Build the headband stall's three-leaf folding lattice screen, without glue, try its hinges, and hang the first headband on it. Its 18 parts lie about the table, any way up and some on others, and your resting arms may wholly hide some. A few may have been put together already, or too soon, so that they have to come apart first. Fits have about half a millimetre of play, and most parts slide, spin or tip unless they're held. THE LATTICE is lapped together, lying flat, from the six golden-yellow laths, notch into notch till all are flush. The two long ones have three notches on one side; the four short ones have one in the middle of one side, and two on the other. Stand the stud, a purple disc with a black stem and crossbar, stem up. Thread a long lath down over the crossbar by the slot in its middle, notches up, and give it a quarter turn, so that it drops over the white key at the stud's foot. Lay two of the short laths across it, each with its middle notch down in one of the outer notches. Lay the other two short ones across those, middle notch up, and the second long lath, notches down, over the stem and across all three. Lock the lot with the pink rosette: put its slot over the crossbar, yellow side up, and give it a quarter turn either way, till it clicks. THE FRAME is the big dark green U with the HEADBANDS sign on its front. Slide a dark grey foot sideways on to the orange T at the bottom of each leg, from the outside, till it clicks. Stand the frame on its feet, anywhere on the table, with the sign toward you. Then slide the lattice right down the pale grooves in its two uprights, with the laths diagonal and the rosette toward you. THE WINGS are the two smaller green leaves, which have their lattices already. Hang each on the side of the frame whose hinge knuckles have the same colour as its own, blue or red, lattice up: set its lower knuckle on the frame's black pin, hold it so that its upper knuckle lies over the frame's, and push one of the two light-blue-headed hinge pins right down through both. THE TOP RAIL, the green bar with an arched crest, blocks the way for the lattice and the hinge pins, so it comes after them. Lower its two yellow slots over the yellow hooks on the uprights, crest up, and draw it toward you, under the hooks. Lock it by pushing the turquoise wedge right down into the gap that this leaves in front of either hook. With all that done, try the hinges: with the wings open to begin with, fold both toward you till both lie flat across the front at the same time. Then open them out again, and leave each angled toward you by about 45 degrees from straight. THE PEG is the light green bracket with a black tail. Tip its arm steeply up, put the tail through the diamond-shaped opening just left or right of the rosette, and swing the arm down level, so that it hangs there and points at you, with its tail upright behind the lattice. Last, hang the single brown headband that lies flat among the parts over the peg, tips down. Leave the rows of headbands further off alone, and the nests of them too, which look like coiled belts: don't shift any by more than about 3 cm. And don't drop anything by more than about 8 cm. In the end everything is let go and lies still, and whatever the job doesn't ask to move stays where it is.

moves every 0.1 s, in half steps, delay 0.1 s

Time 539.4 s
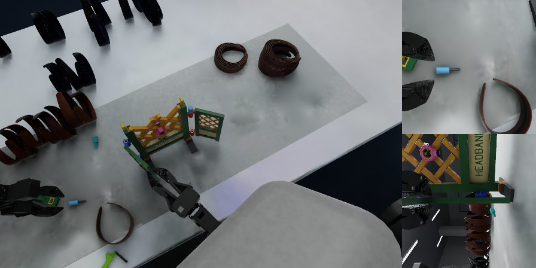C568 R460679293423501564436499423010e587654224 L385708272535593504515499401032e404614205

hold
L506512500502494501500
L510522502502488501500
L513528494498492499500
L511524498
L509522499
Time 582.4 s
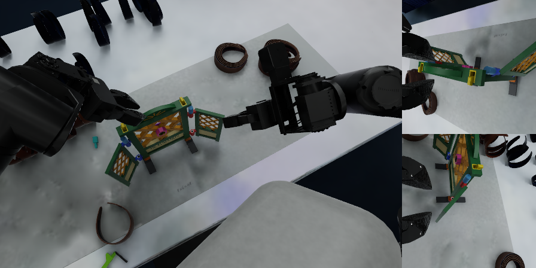C568 R519649321456584530585529544038e631591288 L460639321543587524442506581031e409587232

L461492490485462495500
L465492491488462493500
L465492491488464493500e501498503
L465492491486464493500e495468496
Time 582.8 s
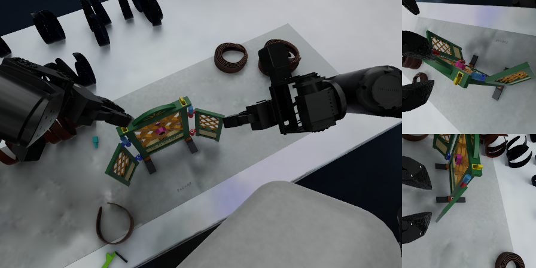C568 R519649321456584530585529544038e631591288 L452639318540588525423517562034e409587233

L455490494487462495500
L449494494487460495500
L451498493487460495500
L452500491487460495500
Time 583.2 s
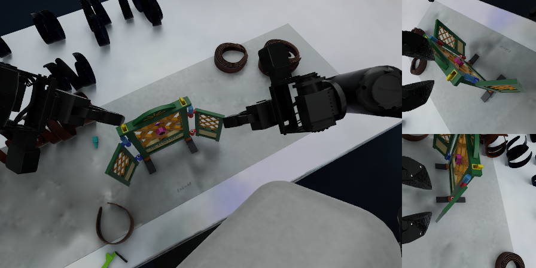C568 R519649321456584530585529544038e631591288 L446637316537589527411526538034e408582232

L450504492488460493500
L451506493488460493500e486472476
L451510493487462495500e485466471
L446514491486462497500
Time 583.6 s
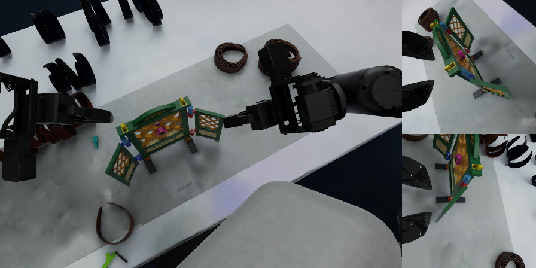C568 R519649321456584530585529544038e631591288 L439637315535589529406533510034e406579228

L448516492486460497500
L451516493487460495500
L454518492487462495500
L456520492489462494500
